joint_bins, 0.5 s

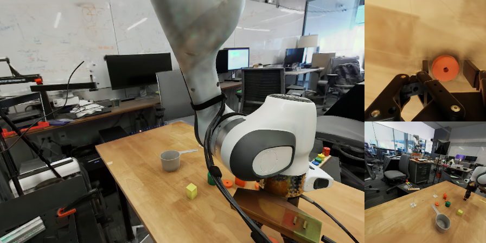R joints -25 41 3 -119 -7 161 -32, 528 -200 14, 0 0 -100, -27 96 0, 54. Camera 209 -355 429, 51 80 -32, 83 -55 -6

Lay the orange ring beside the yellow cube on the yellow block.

130 117 129 120 128 125 131 0
